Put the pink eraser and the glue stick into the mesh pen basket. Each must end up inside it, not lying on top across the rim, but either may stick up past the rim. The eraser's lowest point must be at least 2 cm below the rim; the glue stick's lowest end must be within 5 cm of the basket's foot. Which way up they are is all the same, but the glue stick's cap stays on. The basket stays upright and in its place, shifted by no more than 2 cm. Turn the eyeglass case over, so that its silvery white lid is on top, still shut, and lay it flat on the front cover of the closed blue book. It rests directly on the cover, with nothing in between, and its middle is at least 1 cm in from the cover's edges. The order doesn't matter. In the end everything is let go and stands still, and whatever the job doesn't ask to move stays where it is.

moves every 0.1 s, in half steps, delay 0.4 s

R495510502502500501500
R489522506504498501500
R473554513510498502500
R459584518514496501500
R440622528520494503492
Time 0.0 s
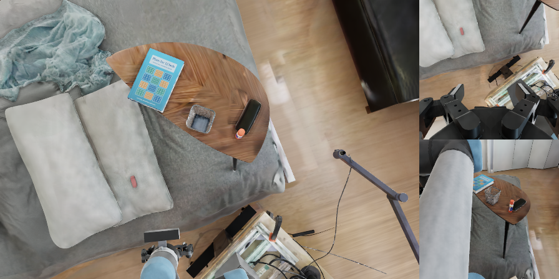C583 R472762200497600502600503509085

R424650535525494503492
R414672540528492505488
R407684541530492505488
R405690540533490504490
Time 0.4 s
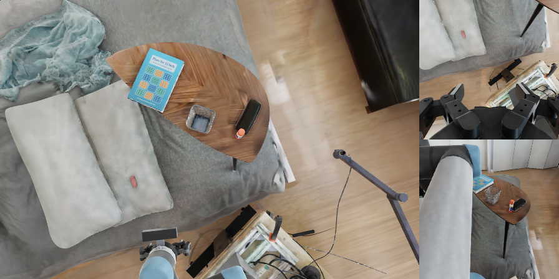C583 R468769202496600507599503511085

R405694540533490504491
R405696540533490504491
R406696539533492504491
R406696539532492506491
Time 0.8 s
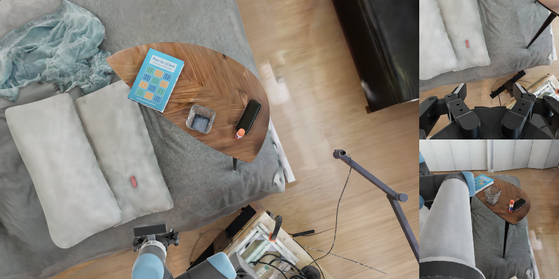C583 R457789208493598519599504514074

R406696539532492506492
R406696539532490506490
R406696539533490504492
R406696539533490504490
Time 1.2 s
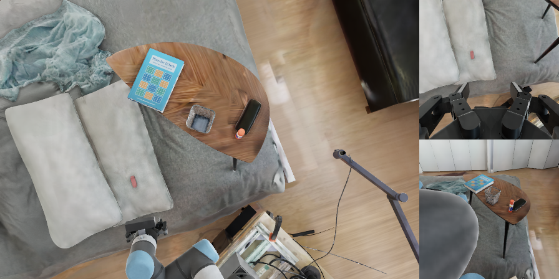C583 R445811214491594533598503519065

R406696539535492505491
R408698539533492504491
R409698540533492504491
R416702540530492505492
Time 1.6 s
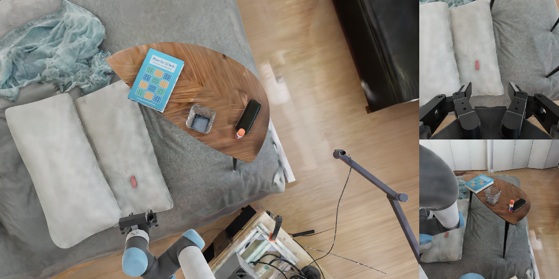C583 R433834220487588545597503523057

R422704541526492504492
R435708539522494504500
R448712540516496502500
R464700538511496500500
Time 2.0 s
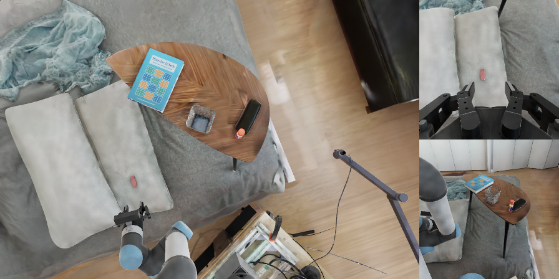C583 R421857226483581556596501527048

R476688534506498500500
R488650525
R495618519
R499578513
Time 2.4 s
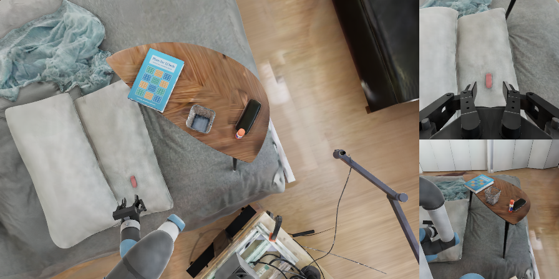C583 R414878231481576562596501529044

R502548505
R504528501
R503516499
R503510499
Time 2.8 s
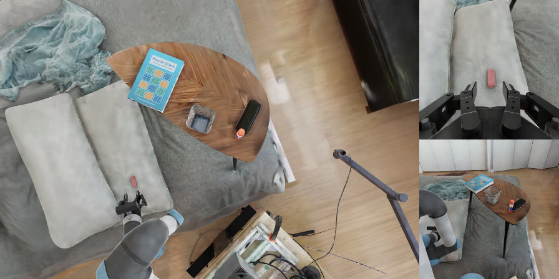C583 R411898235480574564596501530044

R503508499
R503506499
R503504499
hold
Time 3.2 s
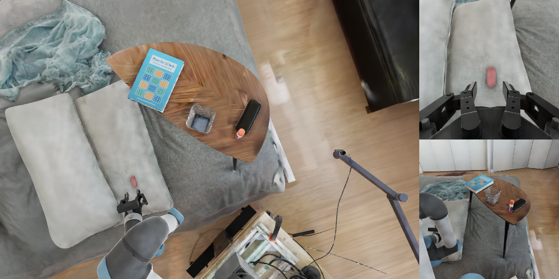C583 R411901235480574564596501530044

hold
hold
hold
R499508508
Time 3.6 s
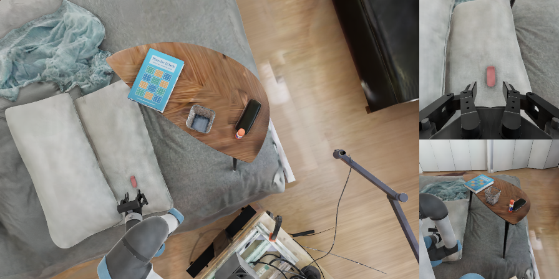C583 R411902235480574564596500530044

R498518516
R493540536
R488558553
R487566557
R487568555
R488560547
R490554537
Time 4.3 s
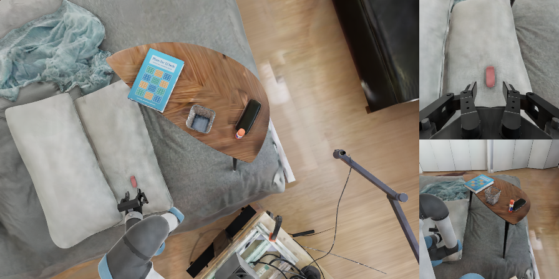C583 R411904237480574564596500530044

R492538525
R494524515
R496512509
R498506506
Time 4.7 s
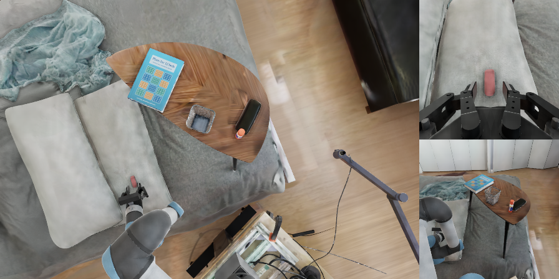C583 R410913244480574564596500530044

hold
hold
hold
hold
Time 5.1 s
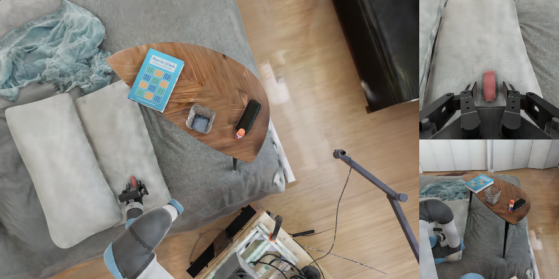C583 R409916246480574564596500530044

hold
R501498498500500500460
R501498498500500500460
R501498498500500500460
hold
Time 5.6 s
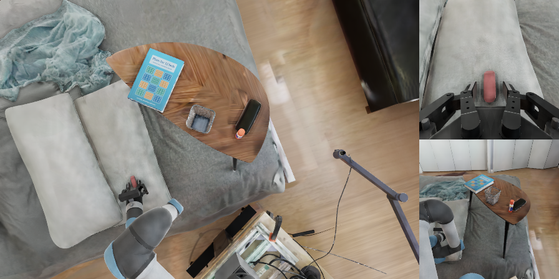C583 R409916246480574564596500530044

R498496499500500500468
R498498499500500500481
R498498499500500500481
R498498499500500500481
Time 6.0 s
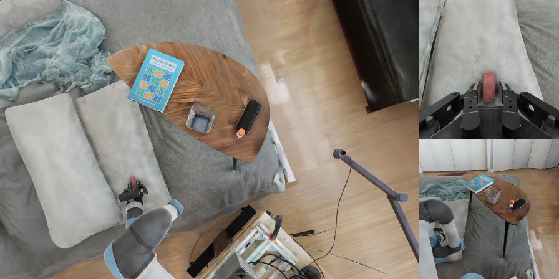C583 R409916246480574564596500530019

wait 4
R499488502
R499474502
R501438503
R503404503
R518364515494498498490
R534336528491498496490
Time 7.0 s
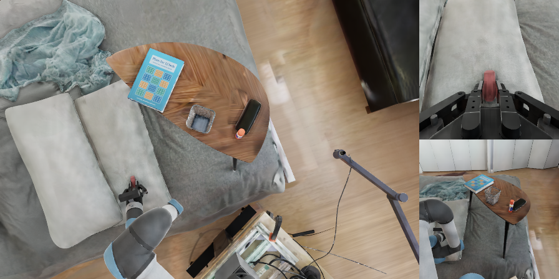C583 R409915246480574564596500530019

R557322546483496494490
R578318560479494492490
R592318568476492491490
R600320573474492490490
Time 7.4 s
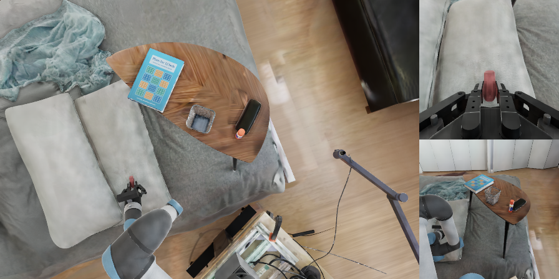C583 R410903246480575563595500530019

R605320577472492489490
R607320578472492489490
R609320579470492488490
R609320579470492488490
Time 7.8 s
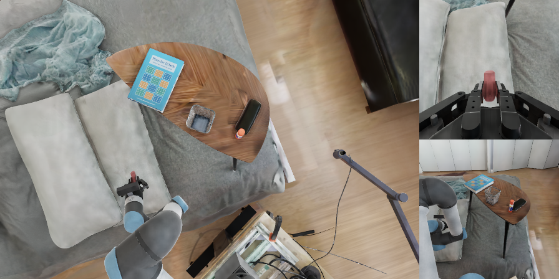C583 R419881254482581555595499532019

R609320579470492488490
R609320579470492488490
R609320579472492489490
R609318579472492489490
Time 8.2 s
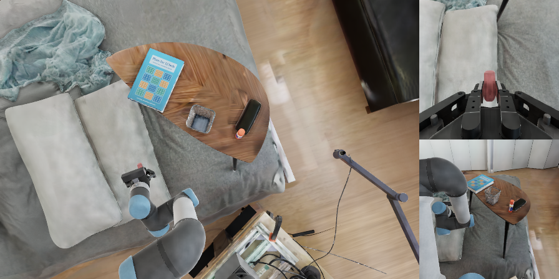C583 R429863262484587546594499535019

R610320581472492489490
R611320584472492489490
R616326588470492488490
R621330592470492488490
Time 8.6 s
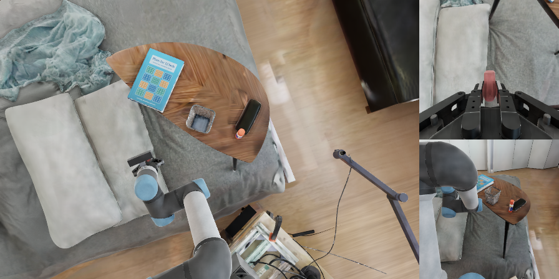C583 R444839272488594532592499539019

R631344598470494488490
R639358605472494489490
R648392611474496490490
R654424618478496489490
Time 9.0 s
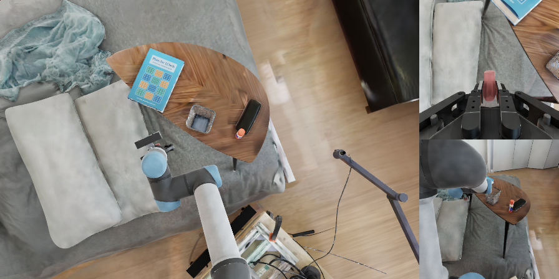C583 R457818282492598520591499542019

R649462613480498490490
R644488609484498492490
R617504590488500493490
R595510571489500496490
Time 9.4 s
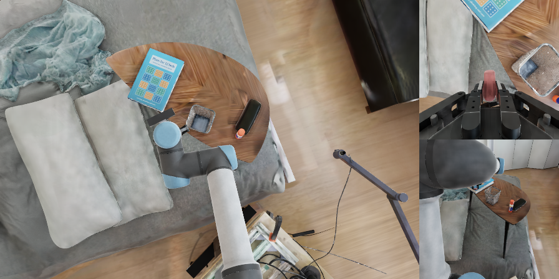C583 R473803295496600508589500545019

R563510548493500497490
R540508530
R523506518
R515506512
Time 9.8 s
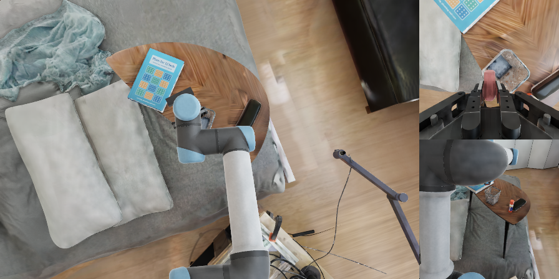C583 R488801306499600502589500545019

R510506508
R506504507
R503504503
hold
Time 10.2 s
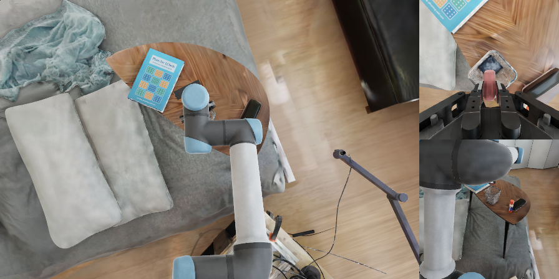C583 R493801309500600500589500545019

hold
hold
hold
hold
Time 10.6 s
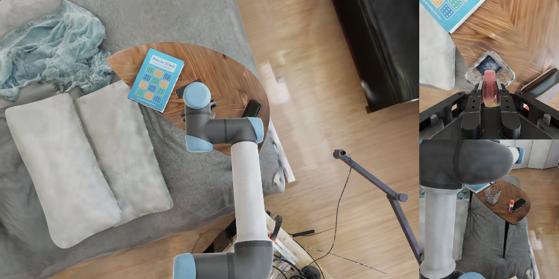C583 R494802310500600499589500545019

R498510499
R501522498
R501548498500502500490
R501574498
R501594498
R501606498
R501610498
R501612498
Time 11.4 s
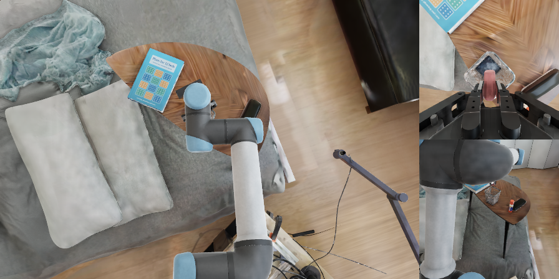C583 R494805310500600500589500545019

R501598498
R501584498
R501558498500502500514
R501538498500502500512
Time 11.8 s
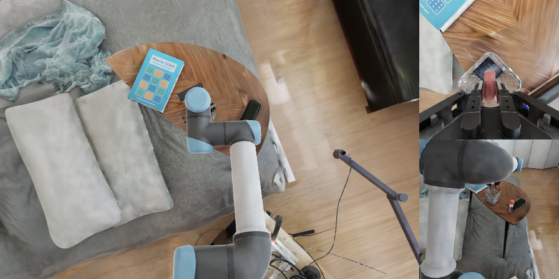C583 R494817310500600500589500545019

R501522498500502500512
R501512498500502500512
R501508498500500500508
R501504498
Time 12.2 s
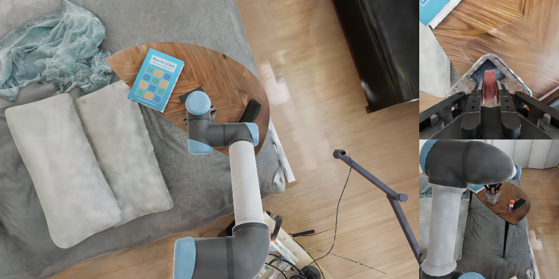C583 R494826310500600500590500544019

hold
hold
hold
hold
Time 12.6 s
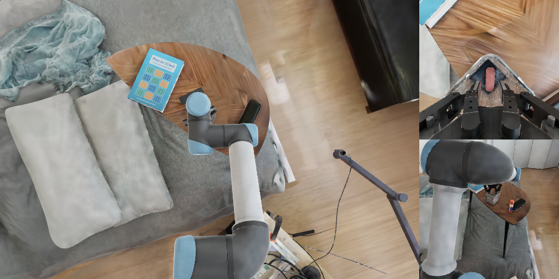C583 R494828310500600500590500544031

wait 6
R499484502
R499472502
R501434503
R501398503
R519382496
R534376490
R576400476502500501506
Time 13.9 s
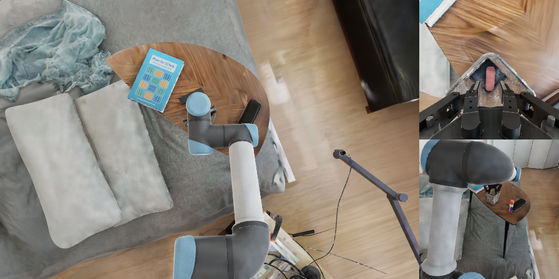C583 R494827310500600500590500544031

R613426462502500501506
R651452449500500500512
R678472438500500500512
R680482434500500500511
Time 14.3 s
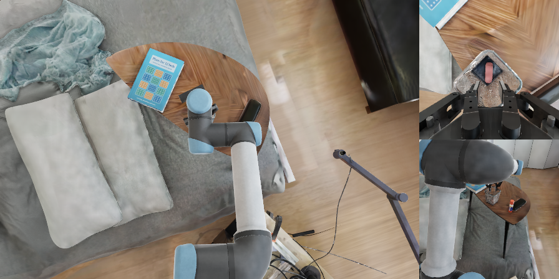C583 R496814309500600500590500544031

R676488437500500500510
R642492448502500501506
R610494459502500501505
R573496472
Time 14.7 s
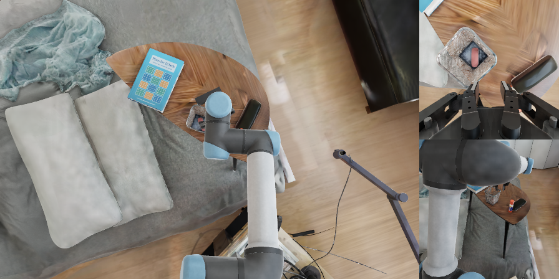C583 R515808303500600499590500544042

R543496484
R521496491
R510496495
R503496499
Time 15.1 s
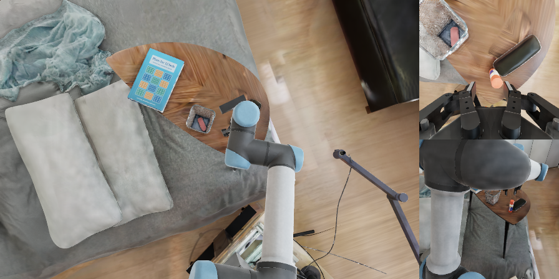C583 R531808297500600499590500544047

hold
hold
hold
hold
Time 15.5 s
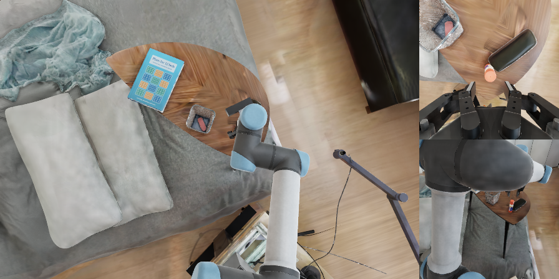C583 R534808296500600500590500544048

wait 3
R500514500
R499528502
R499562504
R498594506
R499620504
R499634504
R497622501
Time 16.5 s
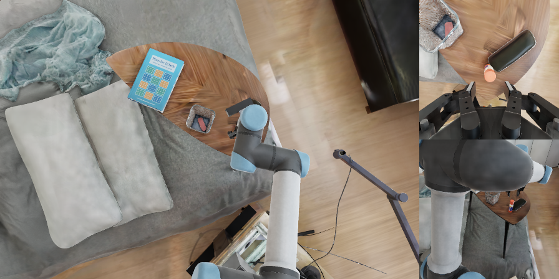C583 R534808297500600501590500544048

R498606499
R499574497
R499550497
R499530497
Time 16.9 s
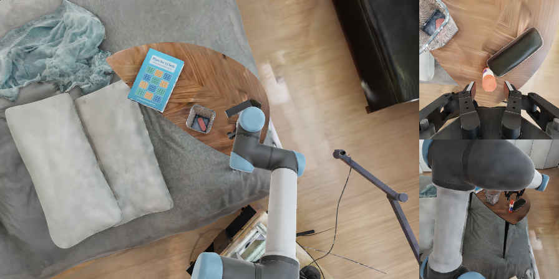C583 R534822297500600501590500544048

R499518497
R499512497
R499510497
R498508499
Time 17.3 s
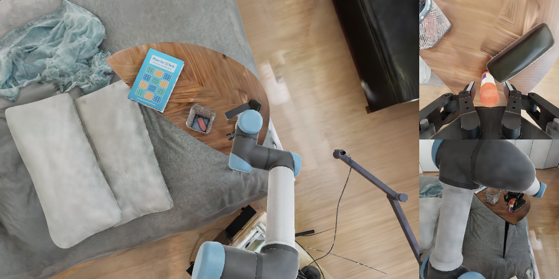C583 R534829297500600501590500544048

R498506499
hold
hold
hold
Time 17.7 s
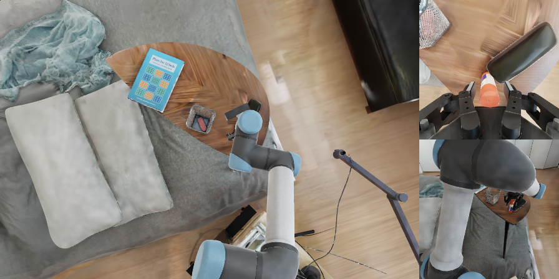C583 R534831297500600500590500544048

hold
hold
R502498501501500498460
R502498501501500498460
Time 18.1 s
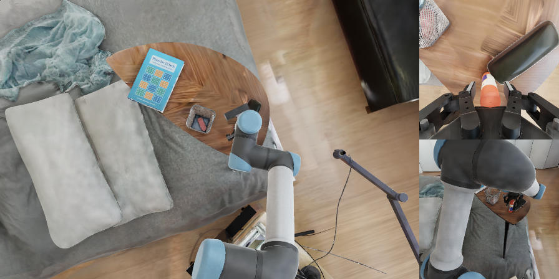C583 R534831297500600500590500544048

R502498501500500500460
hold
R500498500500500500465
R500498500500500500476
R500498500500500500475
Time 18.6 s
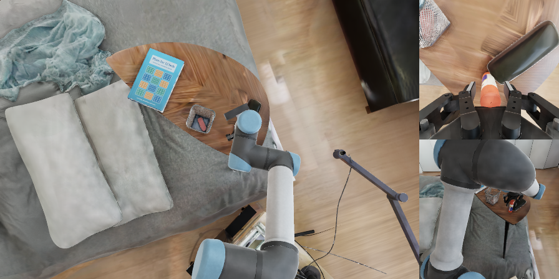C583 R534831297500600500590500544035

R500498500500500500475
hold
hold
hold
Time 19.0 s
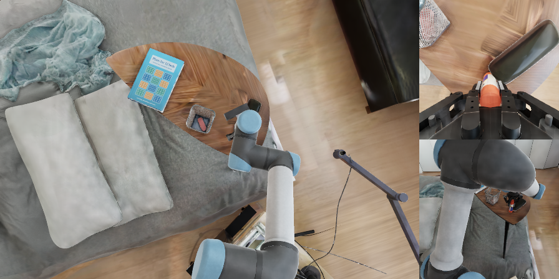C583 R534831297500600500590500544025

hold
R499486502
R499476502
R499442502
R500412500
R500370500
R500338500
R496328500
R493330502
R468362511
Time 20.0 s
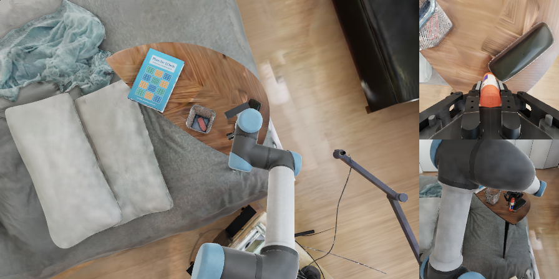C583 R534824297500600500590500544025

R445392520
R403432533
R369462546
R339484556
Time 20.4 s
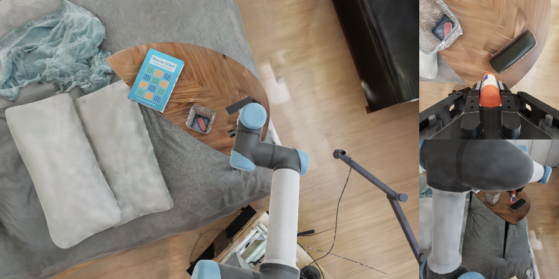C583 R534806297500600500590500544025

R321500564
R324506563
R334510558
R366512547
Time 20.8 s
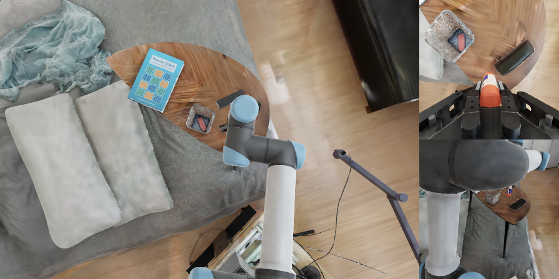C583 R524795301500600500590500544025

R396512535
R431510523
R458510514
R478510507
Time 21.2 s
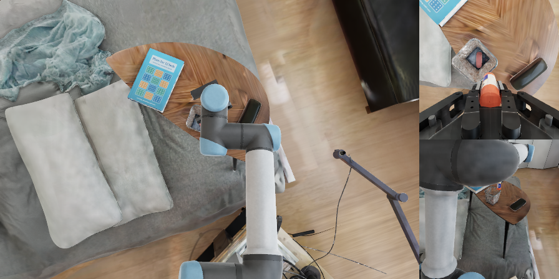C583 R504795308500600500590500544025

R489510502
R495510502
R497508501
R500506500
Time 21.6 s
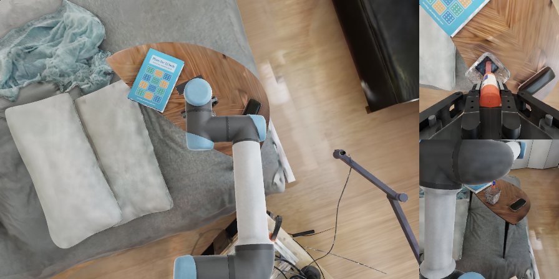C583 R494795312500600501590500544025

hold
hold
hold
hold
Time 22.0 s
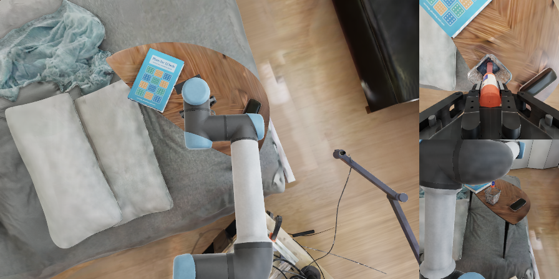C583 R493796312500600500590500544025

R503512499
R503526499
R503562499
R502594501
R502618501
R502634501
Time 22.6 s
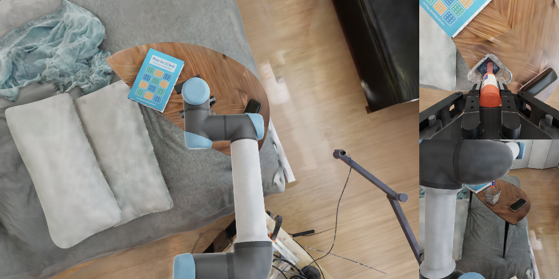C583 R493797312500600500590500544025

R502624501
R503612499
R503590499
R503574499
